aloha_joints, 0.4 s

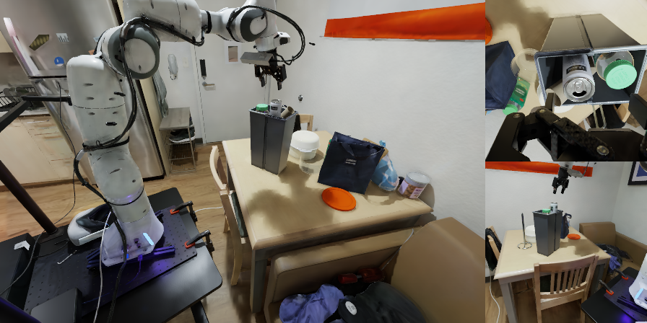R joints 8 9 -1 -84 2 111 -10, 677 80 485, 30 8 -95, -25 97 0, 87. Camera 68 -614 693, 45 70 -56, 84 -55 0
[0.131, 0.151, -0.025, -1.472, 0.043, 1.943, -0.174, 0.99]

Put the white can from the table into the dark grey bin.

[0.133, 0.156, -0.025, -1.463, 0.042, 1.942, -0.172, 1.00]
